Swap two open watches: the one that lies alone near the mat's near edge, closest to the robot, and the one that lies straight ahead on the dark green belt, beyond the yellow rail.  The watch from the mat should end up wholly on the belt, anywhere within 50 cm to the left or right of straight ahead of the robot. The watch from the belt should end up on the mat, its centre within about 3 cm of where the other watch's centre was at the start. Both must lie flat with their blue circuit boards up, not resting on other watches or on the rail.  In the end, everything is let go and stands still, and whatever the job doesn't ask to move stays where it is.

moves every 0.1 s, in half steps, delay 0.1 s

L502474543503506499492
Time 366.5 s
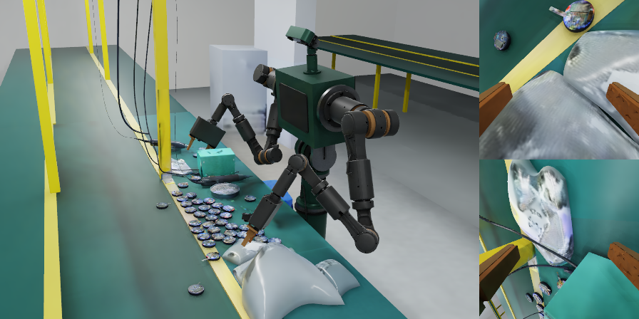C520 R449691791448583481579556527072e528692781 L504691584448583481523535591072e592685578

R501500504 L502448584503512499493
L496434600504514501500
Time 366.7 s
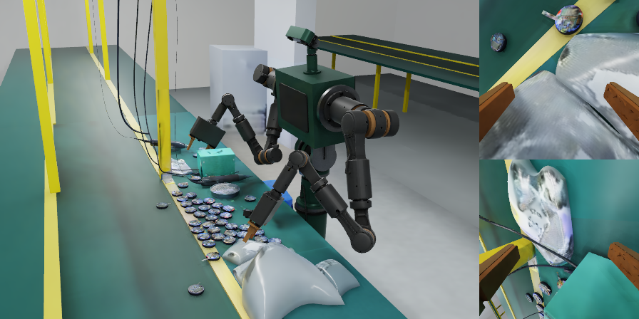C520 R449691791448583481579556527072e528692781 L505688590449584483526534590067e588685579

L498436601504514499500
L495460560502510501500
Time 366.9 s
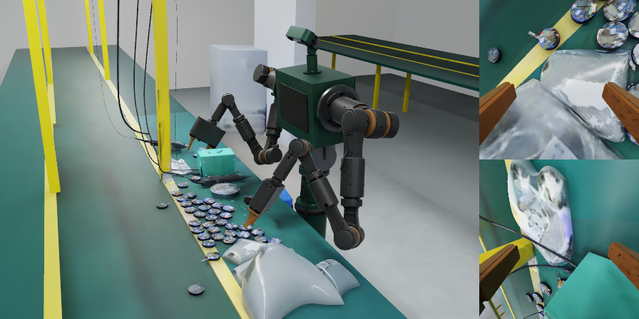C520 R449691791448583481579556527072e528692781 L505683598449585486529533590066e580685582

L491484518
hold
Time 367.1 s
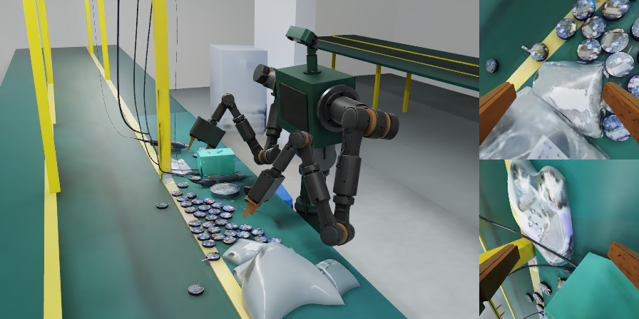C520 R449691791448583481579556527072e528692781 L505678606448585490533531589066e571684586

hold
L490520539504510495500e496508518
L474564642512540485500e486526563
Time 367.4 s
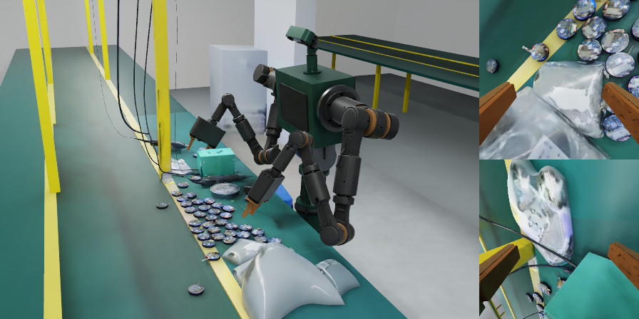C520 R449691791448583481579556527072e528692781 L504679607448585491534531589066e570684587

L473600764523574478500e479544618
L499600850533592480500e478544656
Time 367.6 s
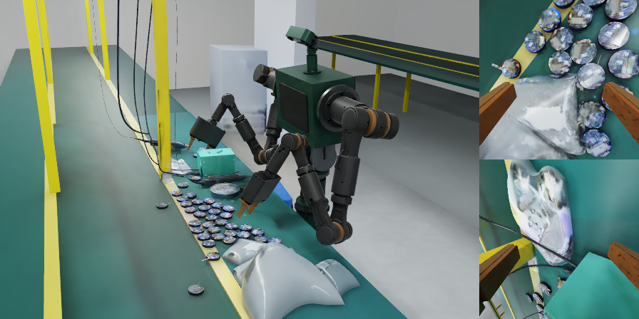C520 R449691791448583481579556527072e528692781 L501687627453588505553523581066e568687595

L511552719521554488500e488524598
L532528711522552491500e489514596
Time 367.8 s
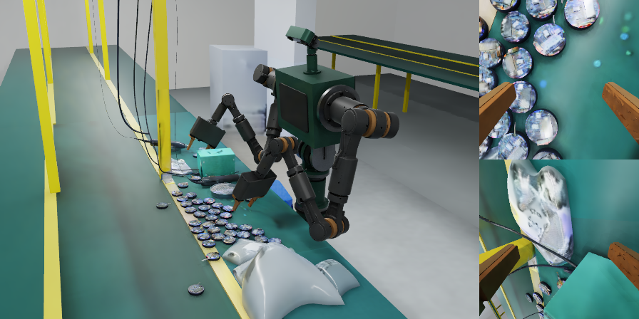C520 R449691791448583481579556527072e528692781 L502696659464589528576511564066e567691609

L551518765530566494500e488510617
L550502705523548495500e491504595
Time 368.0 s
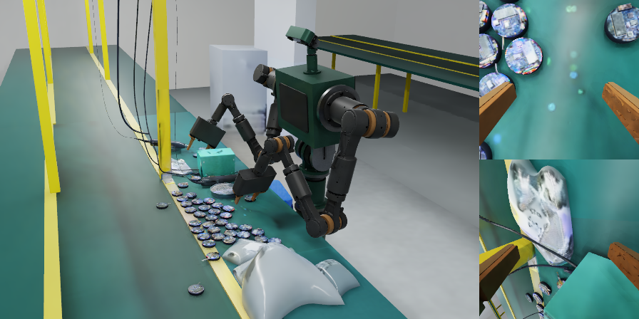C520 R449691791448583481579556527072e528692781 L505698683474587542588504547066e566692619

L520496580509518499500e497500539
L503498514
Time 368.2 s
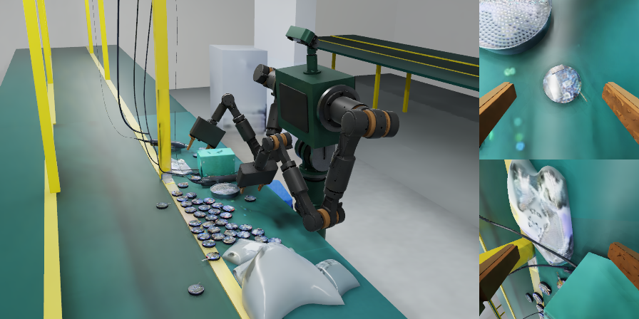C520 R449691791448583481579556527072e528692781 L510698699481584551594500535066e565693627

hold
hold
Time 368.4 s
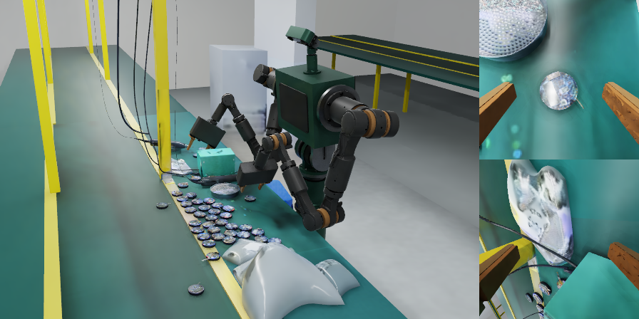C520 R449691791448583481579556527072e528692781 L510698701482583552594500534066e565693628

hold
L500510500500494500500
L500514500500488500500
L502516501500488500500e543516547
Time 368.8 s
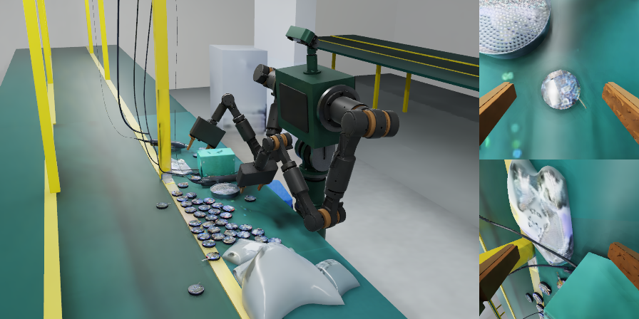C520 R449691791448583481579556527072e528692781 L510699701480583551593500537066e567693629

L502514501500490500500e547516559
L504512506501490496500
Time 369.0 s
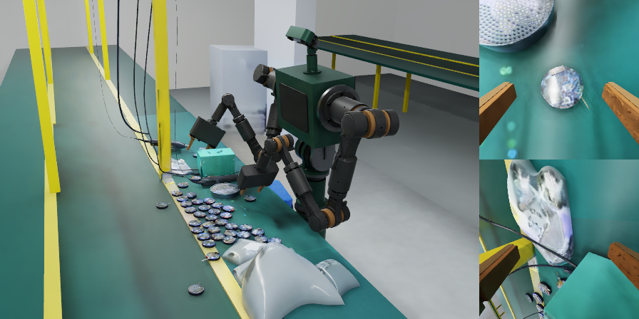C520 R449691791448583481579556527072e528692781 L510701701478584550591500540066e571695632

L501510503501492498500
L499508502e531506539
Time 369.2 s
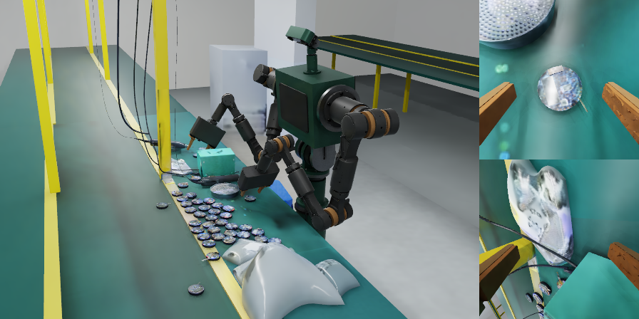C520 R449691791448583481579556527072e528692781 L510702701477584550590499544066e574696636

L499508502e531504549
L502506505
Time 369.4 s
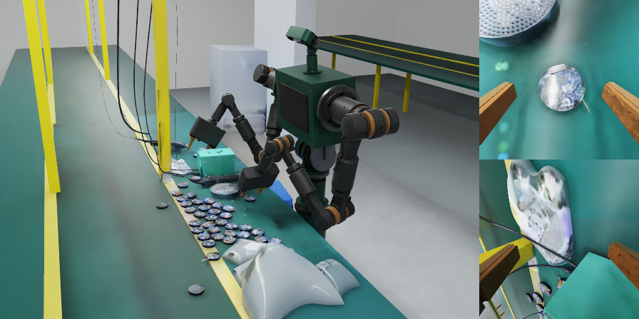C520 R449691791448583481579556527072e528692781 L510703701476584549590500544066e576696639

L501508503
L499508502e521500531
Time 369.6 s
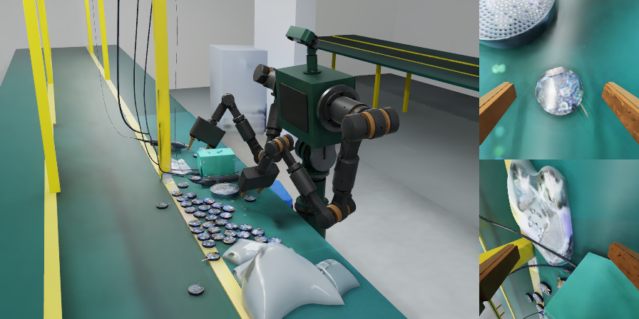C520 R449691791448583481579556527072e528692781 L510703702476583550590499545066e578696642

L499506502e524498540
L500504506
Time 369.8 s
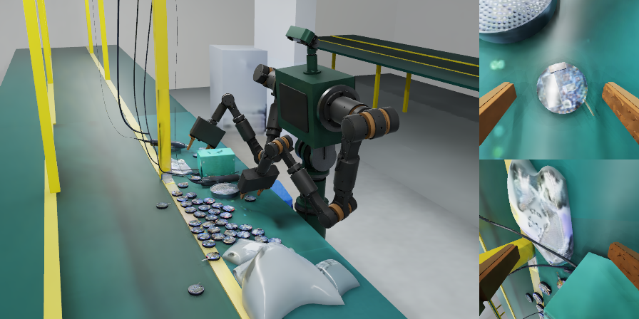C520 R449691791448583481579556527072e528692781 L509704701476584549590500544066e580697644

L499506502
L500504500e516498527
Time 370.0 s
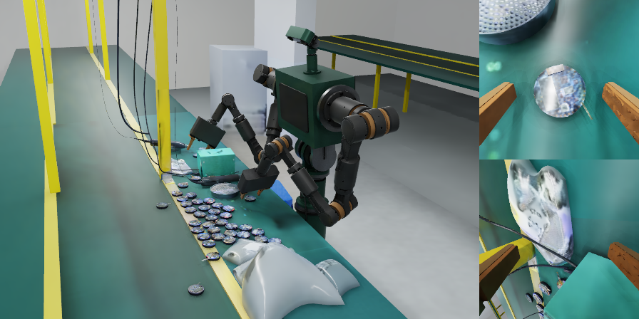C520 R449691791448583481579556527072e528692781 L510705702476584550589499545066e581696647

L499504502e519496535
L501504504
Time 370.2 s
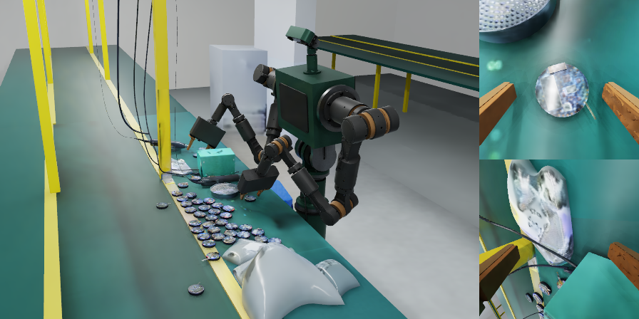C520 R449691791448583481579556527072e528692781 L509705701476584549590500544066e582696649

L501506503
L499504502e515496524
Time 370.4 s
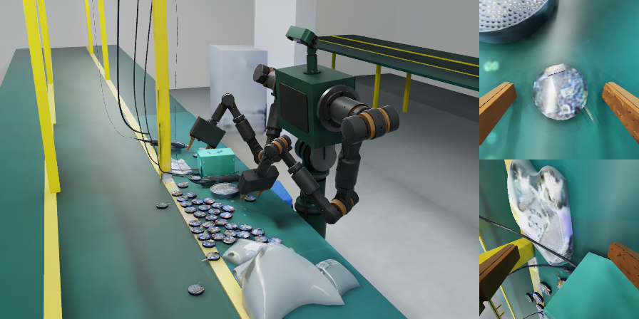C520 R449691791448583481579556527072e528692781 L509705702476584550589499545066e584696651

L499504502e516494531
L501504504
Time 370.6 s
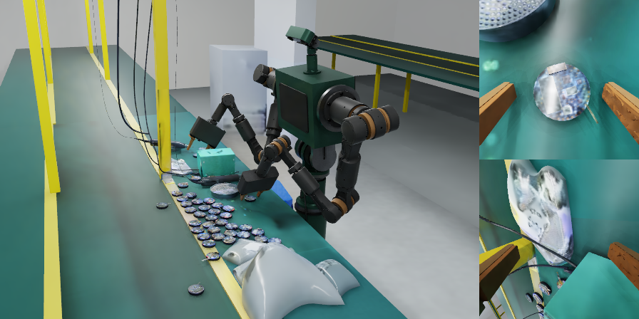C520 R449691791448583481579556527072e528692781 L509706702476584549590500544066e585696653

L499506502
L499504502
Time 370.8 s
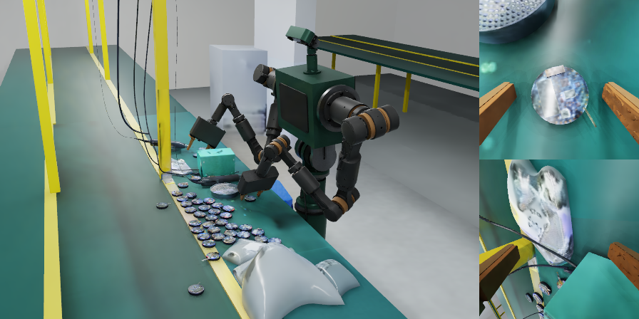C520 R449691791448583481579556527072e528692781 L509706702476583550589499545066e586695655

Le510496520
Le510496520
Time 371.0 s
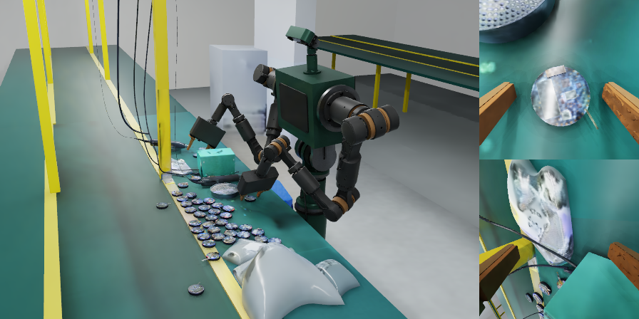C520 R449691791448583481579556527072e528692781 L509707702476583549589499545066e586695656

hold
hold
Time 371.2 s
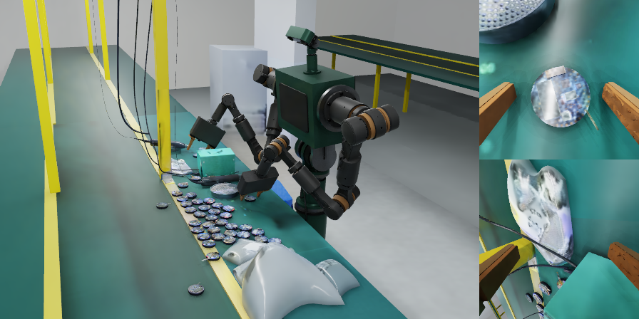C520 R449691791448583481579556527072e528692781 L509707702476583550590499545066e587695657

hold
L500500500500498500495
L500500500500498500495
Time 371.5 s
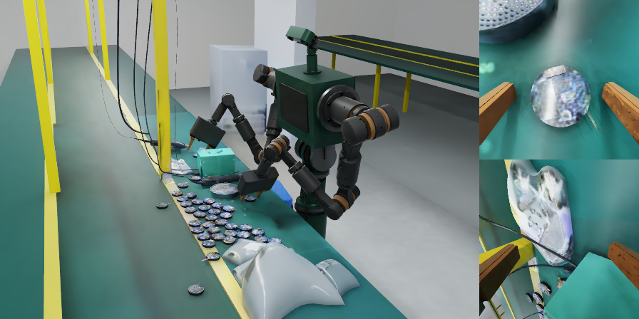C520 R449691791448583481579556527072e528692781 L509707702476583550589499545066e587695657

L500500500500500500493
L500500500500500500493
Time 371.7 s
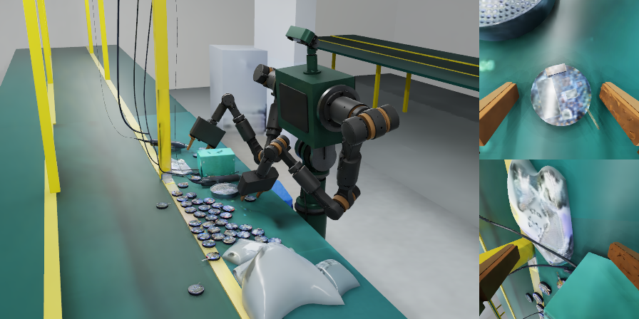C520 R449691791448583481579556527072e528692781 L509707702476584549589499545061e587695658

L500500500500500500493
L500500500500500500493
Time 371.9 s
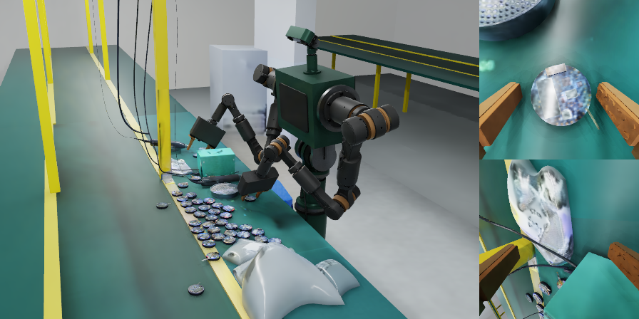C520 R449691791448583481579556527072e528692781 L509707702476584549589499545056e587695658

L500500500500500500493
L500500500500500500493
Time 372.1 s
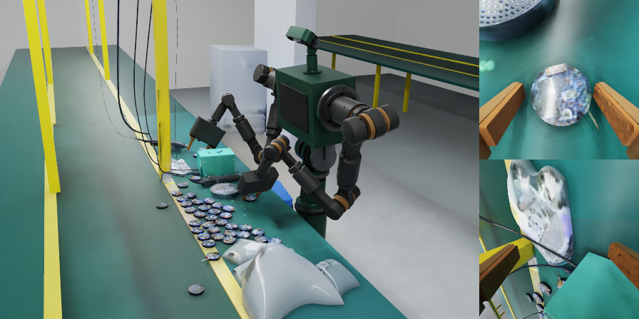C520 R449691791448583481579556527072e528692781 L509707702476584549589499545051e587695658

L500500500500500500493
L500500500500500500493
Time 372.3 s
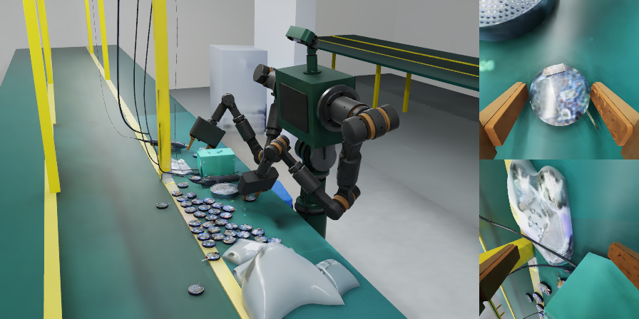C520 R449691791448583481579556527072e528692781 L509707702476584549589499545047e587695658

L500500500500500500493
L500500500500500500495
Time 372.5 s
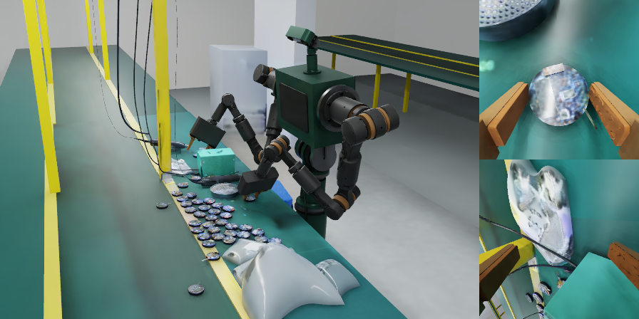C520 R449691791448583481579556527072e528692781 L509707702476584549589499545045e587695658

L500500500500500500495
L500478500500500500506
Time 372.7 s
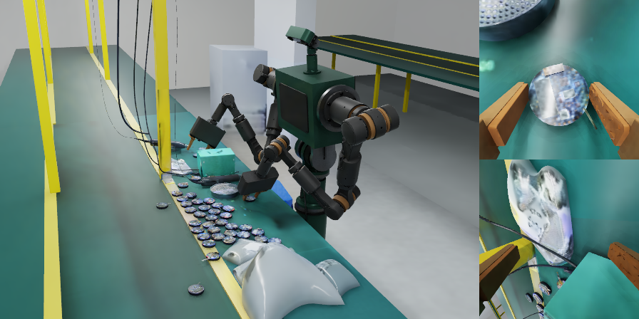C520 R449691791448583481579556527072e528692781 L509707702476584549589499545045e587695658

L500456500
L484430496499496502500
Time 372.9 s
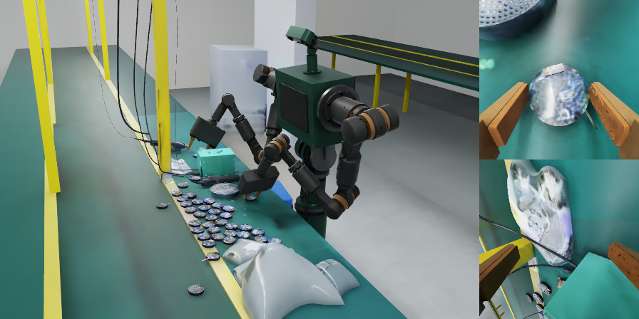C520 R449691791448583481579556527072e528692781 L510705702477584549589499545045e585694659

L471414492499492502500e440464549
L441414481501484503500e427454550
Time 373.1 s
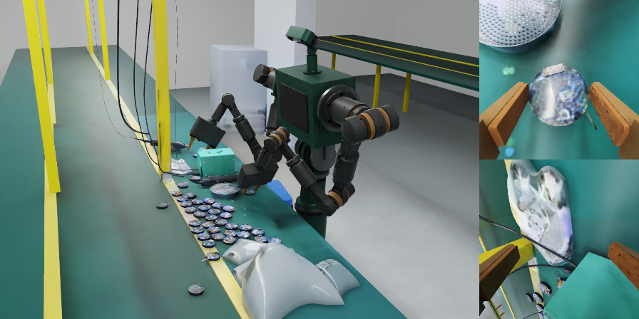C520 R449691791448583481579556527072e528692781 L509700701476584548589499546045e582692661

L418422473502478501500
L447456481502488501500
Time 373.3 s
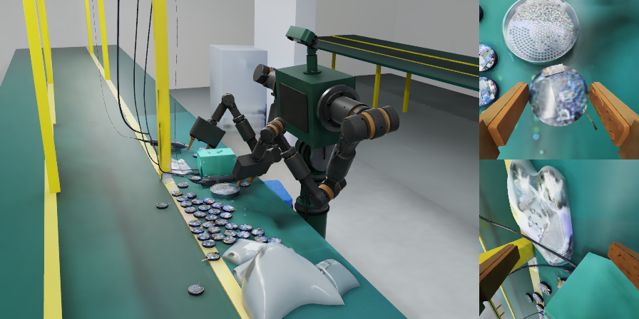C520 R449691791448583481579556527072e528692781 L501689699472584547585499552045e573687667

L482484496
hold
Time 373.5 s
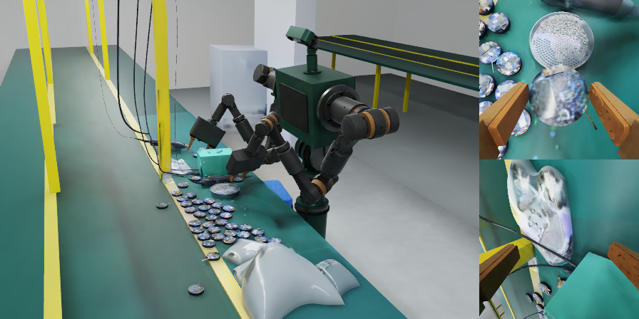C520 R449691791448583481579556527072e528692781 L497684697470583546583499556045e568684668

hold
hold
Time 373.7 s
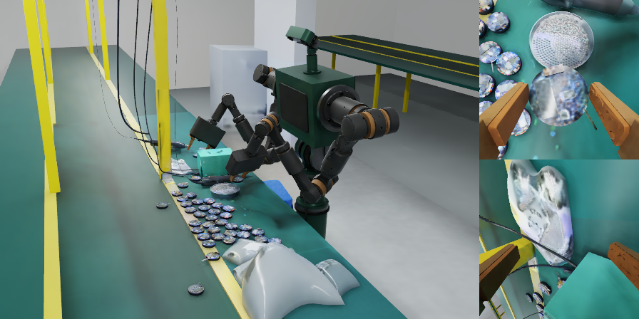C520 R449691791448583481579556527072e528692781 L497685697470583546583499556045e568684668

L490502498498496499500e496500499
L459508490496488499500e485496495
L420514480496478501500e470490489
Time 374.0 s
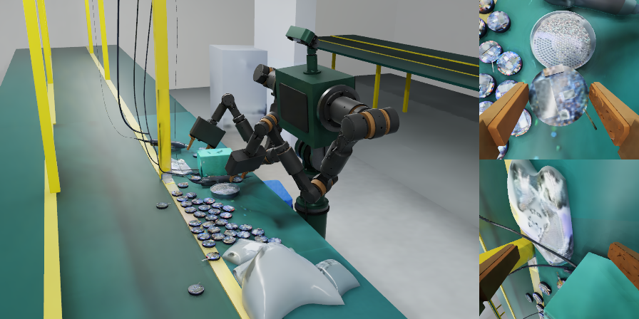C520 R449691791448583481579556527072e528692781 L496685697470584546583499556045e568684668

L388520468496468501500e457484484
L367526456494462500500e445476480
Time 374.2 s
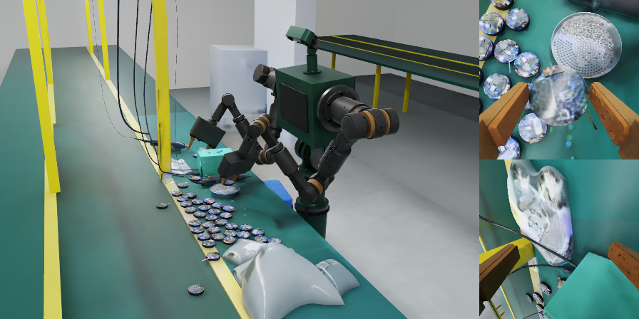C520 R449691791448583481579556527072e528692781 L485687694465585540576500565045e563682666

L355528443496460501500e439470480
L353528436497460501500e437464480
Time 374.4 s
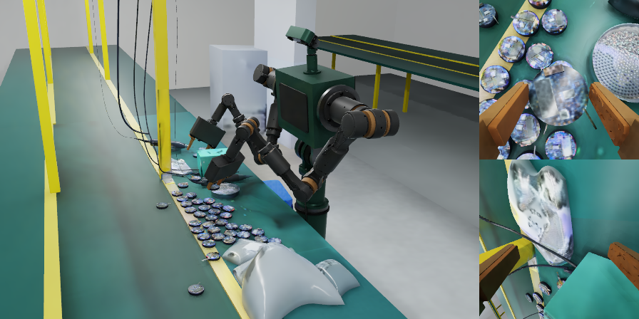C520 R449691791448583481579556527072e528692781 L474690691461585535568501573045e559681665

L361526437499462502500e438460482
L375524440501464503500e442458483
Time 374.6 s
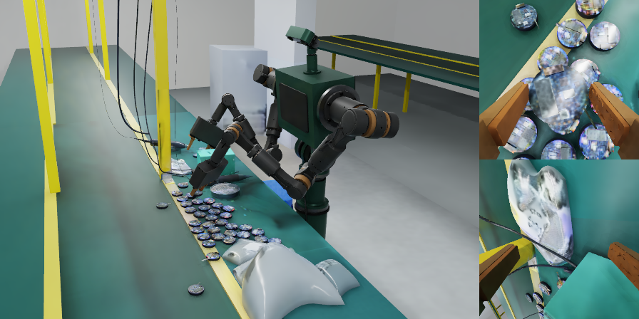C520 R449691791448583481579556527072e528692781 L458693684456585528556502583045e553677663

L394520447504468501500e450458486
L415516459504476501500e457462489
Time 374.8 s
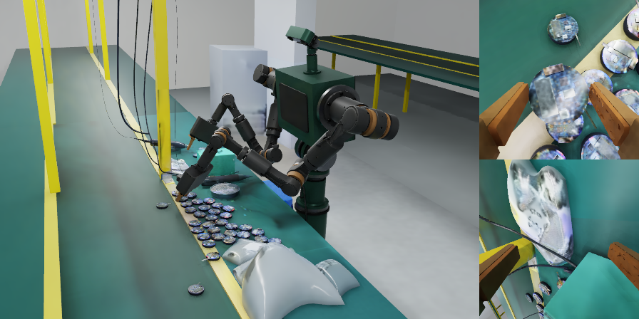C520 R449691791448583481579556527072e528692781 L444696678452585522544502590045e547673661

L438510471504484501500e469470493
L466506483504490501500e482482496
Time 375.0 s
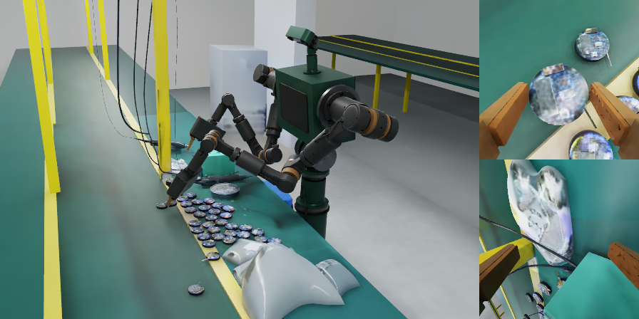C520 R449691791448583481579556527072e528692781 L433699673449584518534500594045e542669660

L488500493e494494500
hold
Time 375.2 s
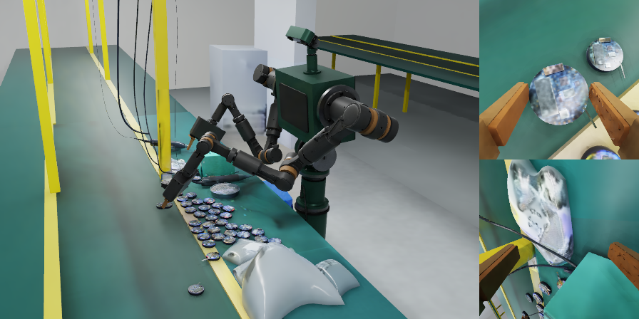C520 R449691791448583481579556527072e528692781 L431699671448584518531499595045e540667659

hold
hold
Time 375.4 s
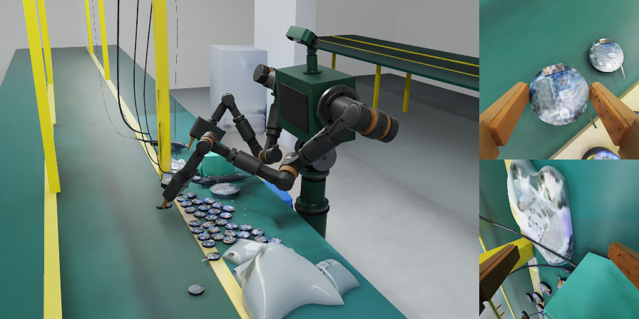C520 R449691791448583481579556527072e528692781 L431699671448584518531499595045e540667660

hold
L498508499
L496514499
L496516499
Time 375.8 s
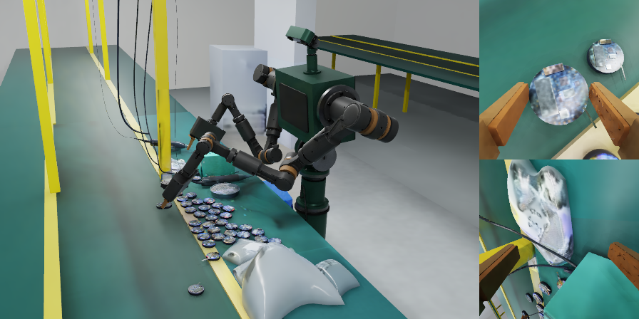C520 R449691791448583481579556527072e528692781 L430700671448584518531499595045e540667660

L496514499
L498514499
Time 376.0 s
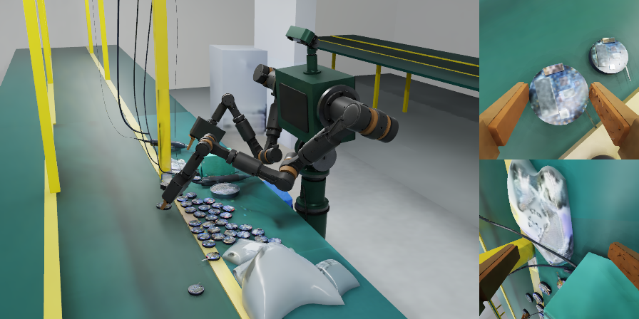C520 R449691791448583481579556527072e528692781 L430702671448584518531499595045e540667659

L498512499
L498510499
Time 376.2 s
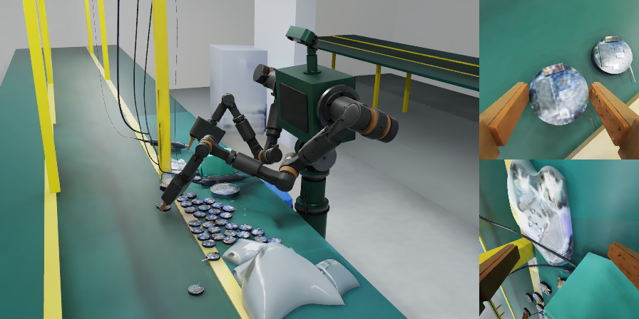C520 R449691791448583481579556527072e528692781 L429703671448584518531499595045e540667659

L499506497
L500506500
